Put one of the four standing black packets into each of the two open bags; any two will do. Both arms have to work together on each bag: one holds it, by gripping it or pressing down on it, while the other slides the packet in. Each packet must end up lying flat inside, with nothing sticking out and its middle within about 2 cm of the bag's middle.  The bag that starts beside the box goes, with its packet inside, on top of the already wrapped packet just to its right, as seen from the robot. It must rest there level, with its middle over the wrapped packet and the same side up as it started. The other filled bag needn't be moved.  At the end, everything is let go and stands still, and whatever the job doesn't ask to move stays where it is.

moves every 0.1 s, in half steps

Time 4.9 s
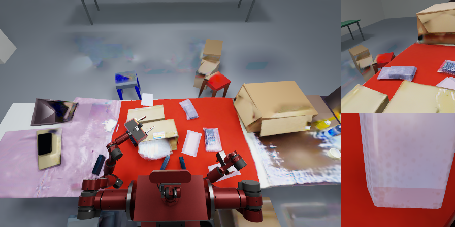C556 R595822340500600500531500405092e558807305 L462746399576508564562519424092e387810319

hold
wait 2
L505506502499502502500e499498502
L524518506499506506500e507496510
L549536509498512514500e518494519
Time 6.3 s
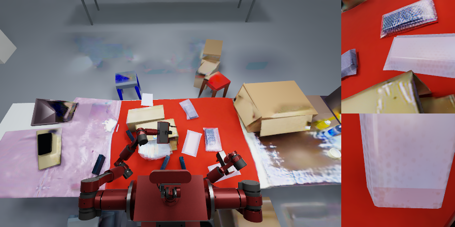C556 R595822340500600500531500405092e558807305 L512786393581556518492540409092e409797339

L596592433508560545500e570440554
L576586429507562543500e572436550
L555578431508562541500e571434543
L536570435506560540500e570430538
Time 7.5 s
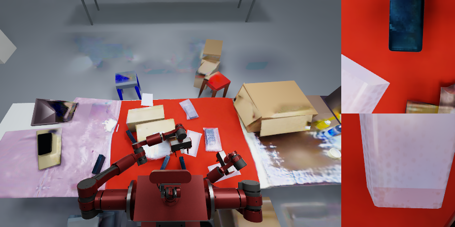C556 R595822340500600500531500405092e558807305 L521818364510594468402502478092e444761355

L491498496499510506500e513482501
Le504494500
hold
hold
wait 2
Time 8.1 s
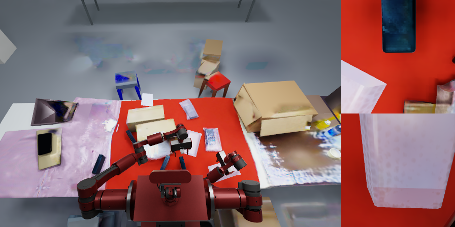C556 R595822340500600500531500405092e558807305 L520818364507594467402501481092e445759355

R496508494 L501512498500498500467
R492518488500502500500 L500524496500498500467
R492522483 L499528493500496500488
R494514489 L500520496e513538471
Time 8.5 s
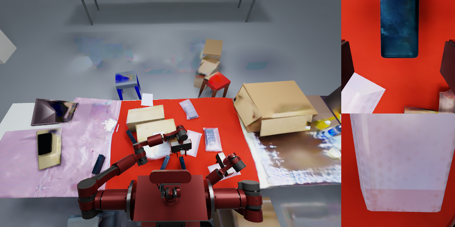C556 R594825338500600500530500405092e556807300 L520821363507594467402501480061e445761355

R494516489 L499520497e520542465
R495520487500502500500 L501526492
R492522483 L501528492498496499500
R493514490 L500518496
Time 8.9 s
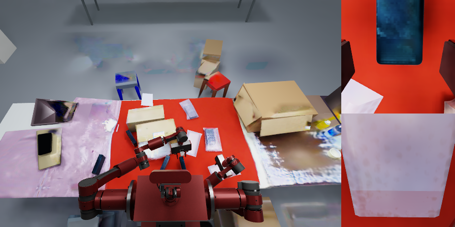C556 R593829335500600500529500404092e553807294 L520826362508594467402501478060e447768349

R497514497 L500520496500500500492e518528471
R500520500 L501526494500500500492e524532462
R500518500 L502522490
R499516497 L502520495
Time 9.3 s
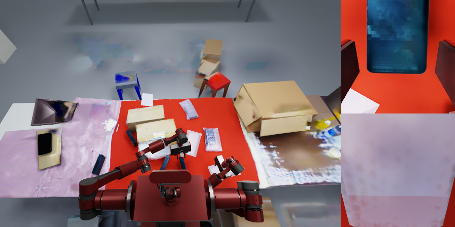C556 R593832335500600501529501404092e551807291 L520831361508594467403501478054e449773344

R501516498 L502522496
R500516500 L500522496e515516476
R500510500 L500514496e518516475
R498504499500502500478 L502504495499500502460
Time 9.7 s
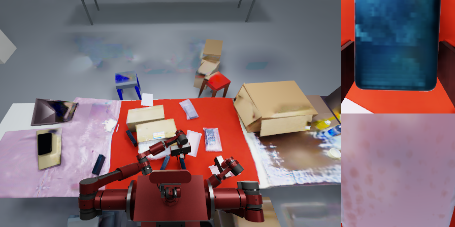C556 R593835335500600501529501404092e550807288 L520835361508594467403501478053e450776341

R500502500500502500477 L501500498499500502460
R500502500500502500479 L500500500500500500477
R500500500500502500479 L500500500500500500477
R500500500500502500479 L500500500500500500477
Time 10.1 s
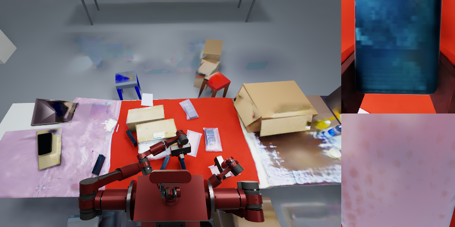C556 R593835335500600501529501404092e550806289 L520835360508594467402500478034e451776341

R500488500 L499490502
R500476500 L499480502
R499472502 L501474503
R499484502 L499484502
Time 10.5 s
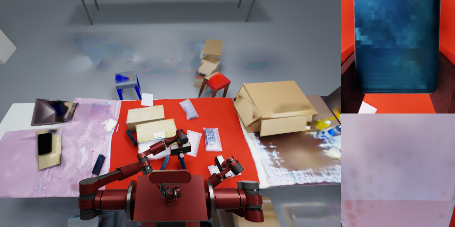C556 R593831335499600500528500404092e551807291 L520831361507594467402500478034e451775341

R500484500 L500484500e509502489
R500476500 L500478500e511500490
R502470501 L502474501
R502482501 L501484503
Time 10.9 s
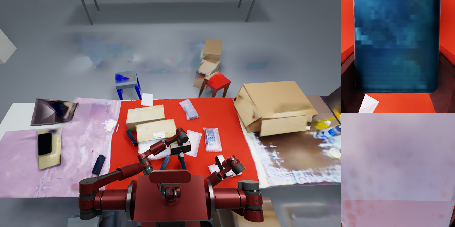C556 R593827335500600500528500404092e553807295 L520827361507594467402500478034e452774341

R501494503 L502494501
hold
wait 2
L503500499501496498490e496506500
L512502499499488493490e486518496
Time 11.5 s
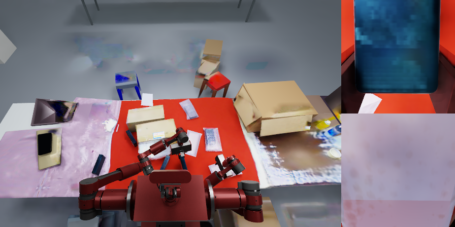C556 R593826335500600500528500404092e553807296 L521826361509594467403501476034e452775341

L523502497496476485490e474530495
L530500496493464477490e460544491
L536494494488458473490e451556487
L535484491483452468490e445560482
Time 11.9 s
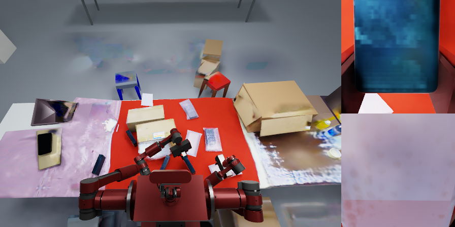C556 R593826335500600500528500404092e553807296 L528825360534588467415515450034e444784338

L531470490480448467490e436564476
L521460488475448467490e433564470
L513446486472452465490e432560465
L502440486469456466490e433556463
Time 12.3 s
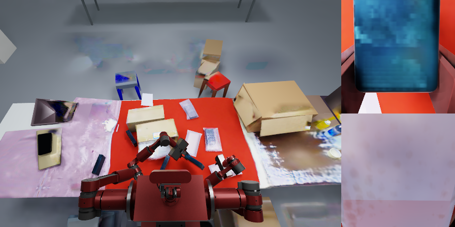C556 R593826335500600500528500404092e553807296 L533815358566569471444520420034e430796332

L493436481467460470490e436550462
L487436481468466473490e441542465
L484442482473474477490e450534469
L484454486480482482490e462524476
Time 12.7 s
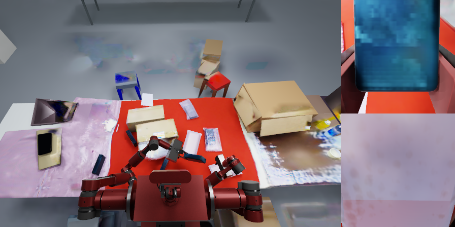C556 R593826335500600500528500404092e553807296 L530803354583550475467509406034e420804326

L489472491487490490490e476514485
L495490496495496496490e490506493
L499496497
hold
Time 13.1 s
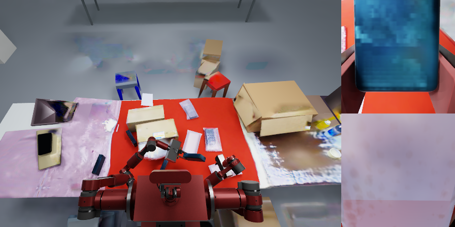C556 R593826335500600500528500404092e553807296 L529800354586546476470507405034e417806324

hold
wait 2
L506500496496498498490e502502495
L524504491482490496490e512510479
L544506485465482491490e524518456
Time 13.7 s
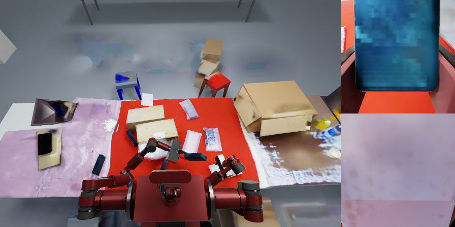C556 R593826335500600500528500404092e553807296 L531800353587543477474502404034e418807323

L560508479451474487490e535526432
L571510475437468485490e543528414
L578512474425464482490e549526401
L581514477419462481490e553520392
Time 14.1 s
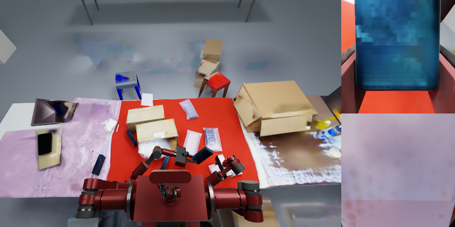C556 R593826335500600500528500404092e553807296 L547803348597521484496453412034e428813303

L577518480414462481490e555512387
L569520483412462482490e556504385
L559524485414464481490e553496388
L550528487422466483490e548488399
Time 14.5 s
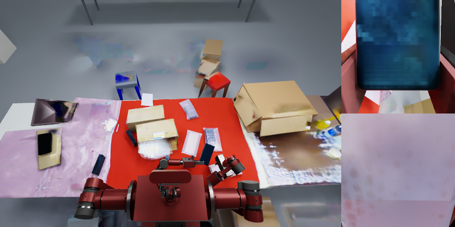C556 R593826335500600500528500404092e553807296 L561808345600504505505409459034e439813281

L540528489430470486490e542484411
L530526492442476487490e536482429
L520520494457482489490e528484447
L511512496475488493490e517490468
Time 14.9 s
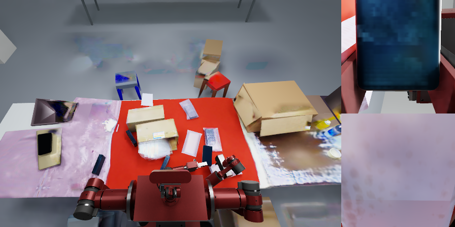C556 R593826335500600500528500404092e553807296 L566813344598500519501400496034e445810268

L505504498492496499490e506496487
hold
hold
hold
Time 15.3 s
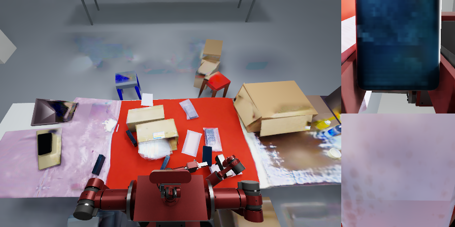C556 R593826335500600500528500404092e554807297 L567814344598501522501400500034e446810266

hold
R506498516501492498490e511504509
R522490558506472492490e542512532
R541476608509450480490e581518563
R562464640507434470490e618516588
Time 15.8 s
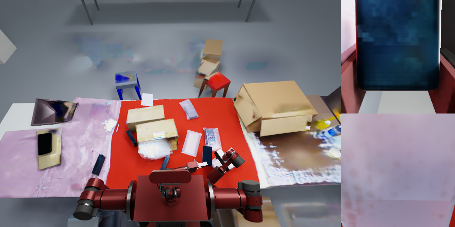C556 R597824347506600504547501412092e562809303 L567813344598501522501400500034e446810266

R580454648499428462490e645506602
R597450640491432457490e656488606
R610450617481440454490e657474595
R610454587477454459490e643464577
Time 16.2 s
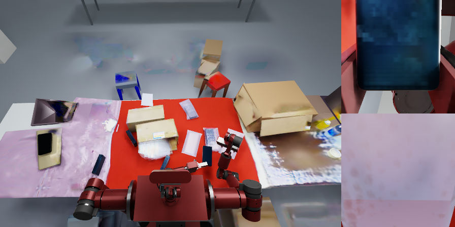C556 R615815375532594507581476447092e593808323 L567813344598501522501400499034e446810266

R597464557479472469490e613464555
R566478530485486480490e569474531
R526490511494494493490e527488512
R505498502
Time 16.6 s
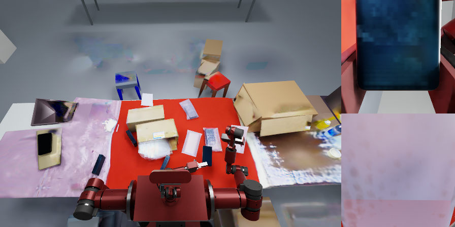C556 R629810383546589503583459462092e609802331 L567813344598501522501400499034e446810266

hold
hold
hold
R472506514499498508490e484494510
R397516548496488529490e449482534
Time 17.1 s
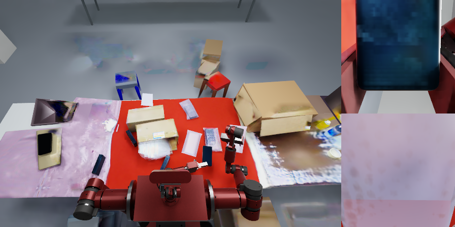C556 R628810384544590503584460463092e608802332 L567813344598501522501400499034e446810266

R312516577493476550490e411464556
R263502578491468559490e391450563
R270484557489470554490e397448553
R340480529493480536490e431462532
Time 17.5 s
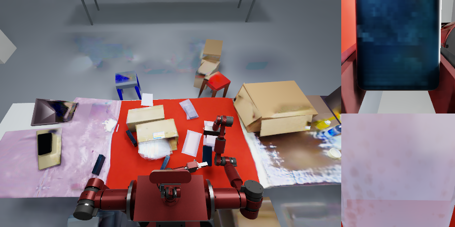C556 R585811398507600501598493482092e588793343 L567813344598501522501400499034e446810266

R432488509498490514490e473484512
R488498501
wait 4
R499500497 L499500502
R498500495 L500502504
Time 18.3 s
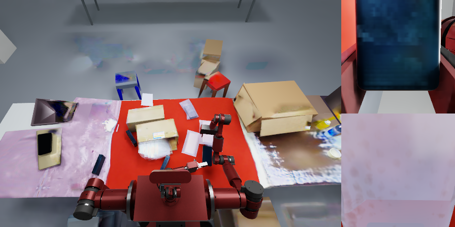C556 R576809399500600500599500487092e585791345 L567813344598500522501400499034e446810266

R499500493 L501500507
R499500493 L501500507
R499500493 L501500507
R499500493 L501500507
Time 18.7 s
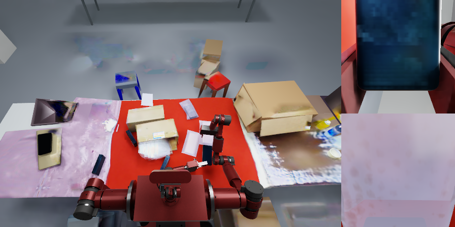C556 R576809398500600500599500487092e585791344 L567813345598500522501400499034e446810268

R500500496
hold
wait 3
R497500488 L502504510
R495500476 L505508522
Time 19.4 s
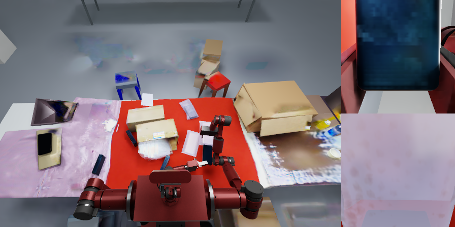C556 R576809396500600500599500487091e585792343 L568814347598501521501400499034e446810270

R496500479 L504506520
R496500479 L503500523
R496500474 L504500526
R495500472 L505498528
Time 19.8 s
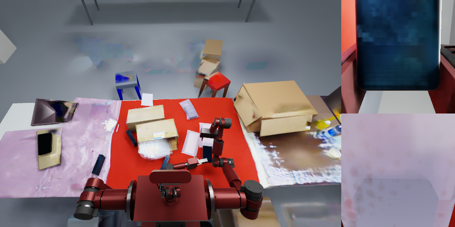C556 R575809392500600500599500487091e584794341 L568815351598501521501400499034e447810274

R497500481 L503498519
R497500481 L502500521
R495500476 L504502526
R497502472 L504498530
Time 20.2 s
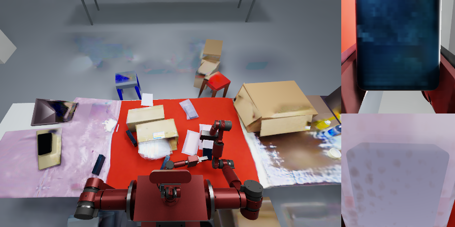C556 R574809387500600500599500487091e584796339 L569815356598500521501400499034e447809279

R499502482 L503498519
R497500483 L503500519
R495500476e486508487 L505500524
R495500472e485510484 L505500528
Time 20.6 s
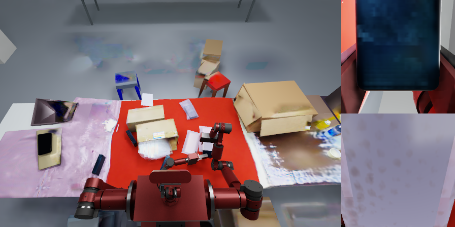C556 R573809382500600500599500487091e583798336 L570815361598500521501400499034e448808284

R497500481 L503498519
R499500493 L500498509498500499524
L499500502498500499524
L500500500498500499511
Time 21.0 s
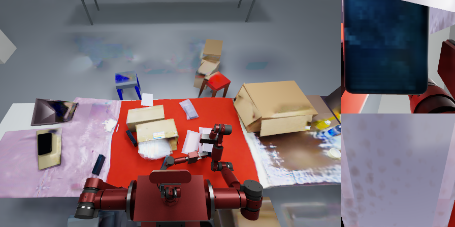C556 R573810380500600500599500486091e582799335 L570814363598500521500400499058e448808286

hold
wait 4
R501500512 L499500488
R505500524 L497500477
R505500528 L497500472
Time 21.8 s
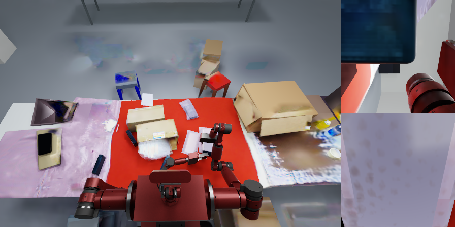C556 R573810381500600499599500487091e582798336 L570813361598499521499400500057e449808284

R505504504500512500490 L493502477500502504517
R504508482500522500490 L489504480501506507517
R504508476500524500490 L490504482501508507505
R505508474500522500490 L490504484499508506500
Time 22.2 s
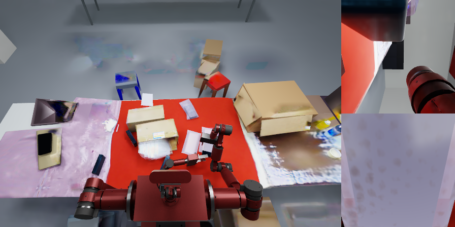C556 R574811381500600500597500475090e581799334 L569814357598503518503400500074e447809281

R505508474500522500490 L490504484499506506500
R503510473500524500490e474510475 L490506482501506507500
R503510473500524500490e470510473 L491504481501508507500
R502508472499522502490 L492504483499508508500
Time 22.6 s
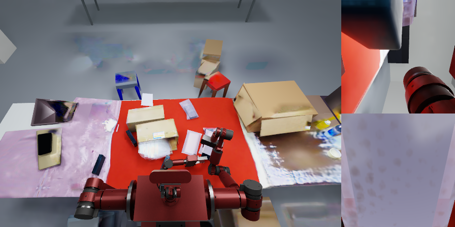C556 R576813374500600500590500457090e577802329 L566815353599509512509400500074e446810281

R503508473500522500490 L492504483499506508500
R503506484500514500490 L494502489500504504500
R501506483500514500490 L494502489500504504500
R502508477500520500490e473506477 L493504486501506507500
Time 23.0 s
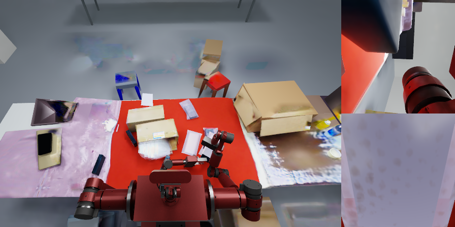C556 R576814370500600500584500445090e575804325 L565815350599513509513401500074e445810280

R502508472500522500490e467506472 L492504483501508507500
R499506482500514500490 L494504489500504504500
R501506483500514500490 L496502489500504504500
R502508477500520500490 L494502484500506504500
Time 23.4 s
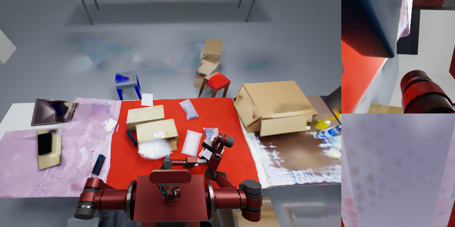C556 R576816365500600500576500435090e570805321 L564816347598517505517401499074e444811281

R502508472500522500490 L492504483499506506500
R500506480500514500490e468500479 L494504489500504504500
R502506481500514500490e462496478 L497502488500506504500
R500508476499520502490 L496504485499506506500
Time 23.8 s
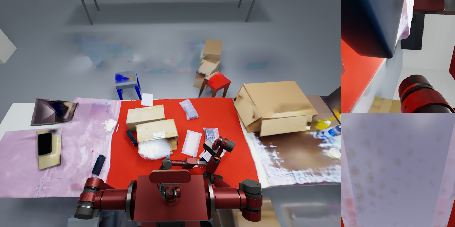C556 R577817362500600500569500427090e565805317 L563816344598520501520402499074e444811281

R500510471499522502490 L494504484499506506500
R499508478500516500490 L494504489500506504500
R500508480500514500490e466496474 L494504489500506504500
R502510477500518500490e459494470 L495506487499506506500
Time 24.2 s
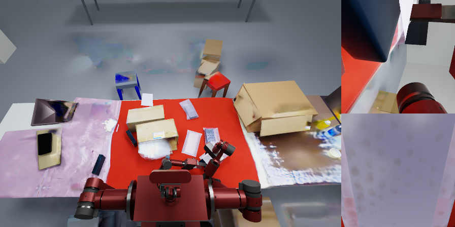C556 R577819356500600500556500417090e560806311 L562817341597524496524403498074e443811282

R498512475500520500490 L494508484501506507500
R498510479500516500490 L496506489500504504500
R498510479500516500490 L496506489500504504500
R500514476500520500490e466494469 L495508487500506504500
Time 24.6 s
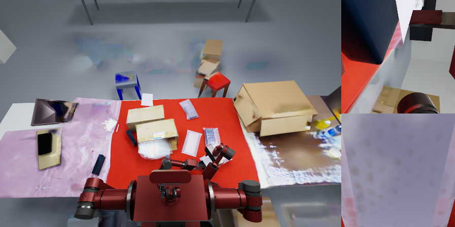C556 R577821352500600500547500412090e556806306 L561818339596528493527404497074e443811282

R500516476500520500490e463492466 L495510487499506506500
R497510481500516500490 L495508491499504506500
R499512482500516500490 L495510491500504504500
R500518480500520500490 L495514491500506504500
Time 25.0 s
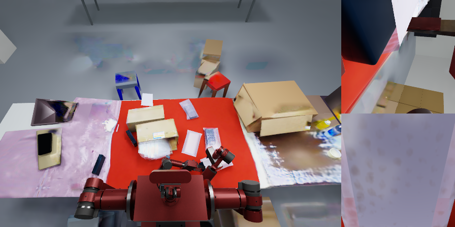C556 R577824347500600500532500405090e550805299 L560821336594532489531405496074e442812283

R499520478500520500490 L495516491500506504500
R499514482500514500490 L496510494
R498516486499514502490 L495514498
R499520487500518500490 L495522498
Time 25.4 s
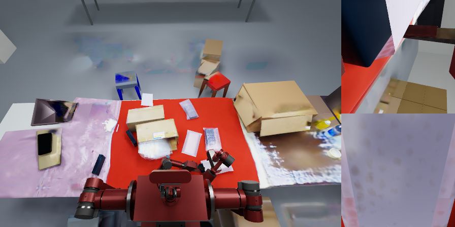C556 R577827344500600500522500402090e547804294 L559823335593533487533406495074e441812284

R498524484500520500490 L494524499
R499514488500512500490 L496514500
R500516496 L498516499
R500524500 L500524500
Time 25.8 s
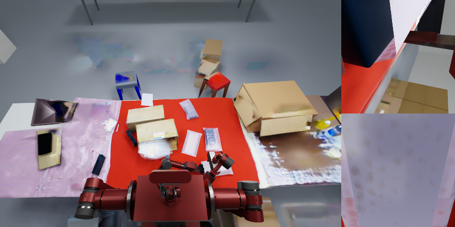C556 R577831342500600501513501401090e545804288 L558827335593533487533406495074e440813284

R500524500 L500526500
R500512500 L513514501
L523502502
L527498503
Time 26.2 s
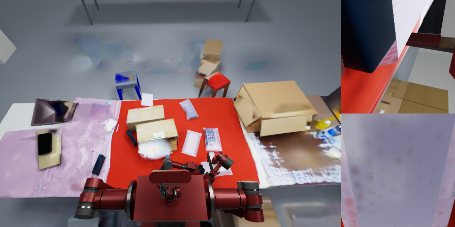C556 R577834342500600500513500401090e544804286 L561831335593534487533406496074e441812285

L529498504
L521500503
L521500503
L526500505
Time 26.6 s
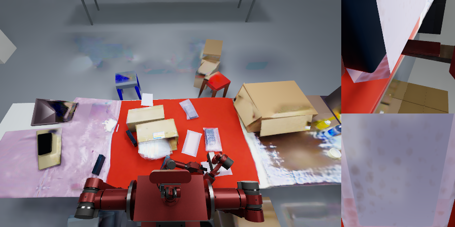C556 R577834342500600500513500401090e544804286 L566831335593534487533406496074e444810287

L529498504
L529498504
L521498503
L521498503
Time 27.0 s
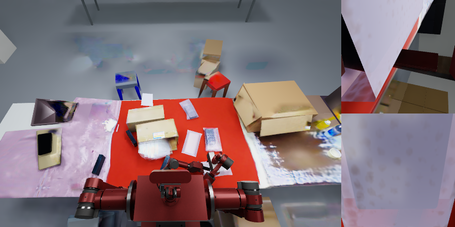C556 R577834342500600500513500401090e544804286 L571831336593533487533406495074e448808289

L525500503
L529500504
L529498504
L521498503
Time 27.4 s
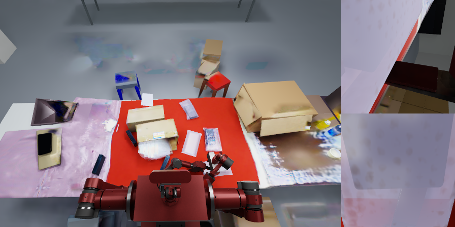C556 R577834342500600501513501401090e544804286 L576831337593534487533406495074e451805291

L510498502
L505500502
L505500502
L506500501
